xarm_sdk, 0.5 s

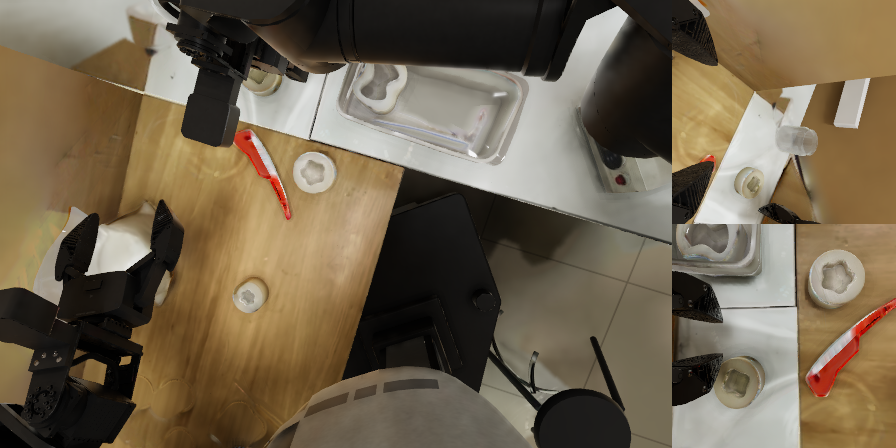R 479 -16 88, -1 1 -100, 61 79 0, 31. L 367 221 197, 79 -13 -60, -17 -99 -1, 92. Camera 281 -103 700, -6 15 -99, -35 -93 -12
right.set_servo_cartesian([479.5, -16.0, 88.2, 179.9, -0.5, 142.2])
right.set_gripper_position(285)
left.set_servo_cartesian([367.0, 221.2, 197.4, -179.4, -52.9, -10.1])
left.set_gripper_position(850)

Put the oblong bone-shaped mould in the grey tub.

right.set_servo_cartesian([487.6, -3.6, 82.9, 180.1, -0.2, 143.4])
right.set_gripper_position(288)
